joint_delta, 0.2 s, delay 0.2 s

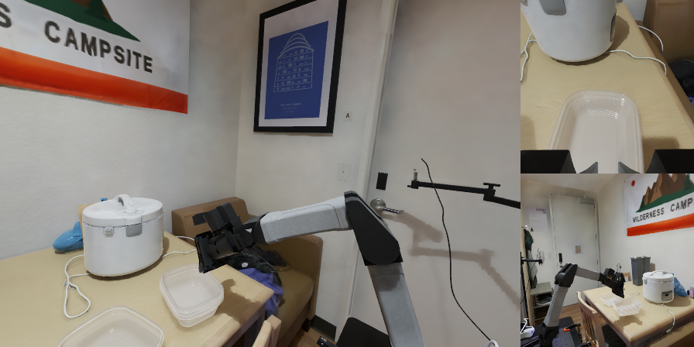R joints 15 113 90 -13 20 14, 530 96 140, 82 -13 -55, -16 -99 1, 22. Camera 82 480 520, 57 -81 -14, -81 -58 7

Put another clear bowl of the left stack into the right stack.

R548536563474469483500
